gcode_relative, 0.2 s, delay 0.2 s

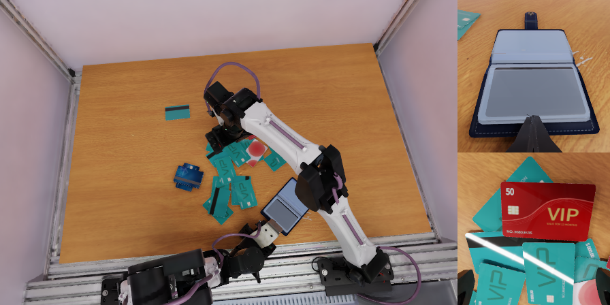R 404 16 58, 5 14 -99, 46 -88 -10, 92. L 142 -88 16, 57 -70 -42, -77 -63 1, 0. Camera 68 32 864, 34 -1 -94, -9 -100 -2

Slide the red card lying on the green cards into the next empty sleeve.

T1 G91 G1 X0.3 Y0.3 Z-1.4 A-0.1 B-0.1 C-0.1 S93.2
